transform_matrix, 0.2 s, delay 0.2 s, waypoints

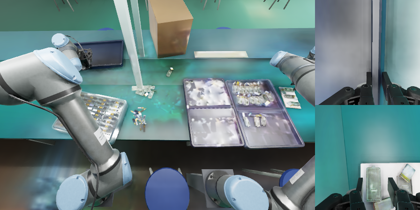R 573 -901 54, -6 -39 -92, -99 13 0, 38. L 778 527 38, 32 3 -95, -94 -9 -32, 18. Camera 77 -2 766, 45 1 -89, 0 -100 -1
right matrix: -0.120 -0.991 -0.056 0.573 -0.913 0.132 -0.386 -0.901 0.390 0.005 -0.921 0.054; gripper: 0.038
left matrix: 0.092 -0.943 0.321 0.778 -0.996 -0.089 0.025 0.527 0.005 -0.321 -0.947 0.038; gripper: 0.018

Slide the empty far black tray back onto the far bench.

right matrix: -0.115 -0.992 -0.051 0.575 -0.913 0.125 -0.388 -0.901 0.391 0.002 -0.920 0.057
left matrix: 0.091 -0.942 0.323 0.808 -0.996 -0.088 0.024 0.527 0.006 -0.324 -0.946 0.038; gripper: 0.000
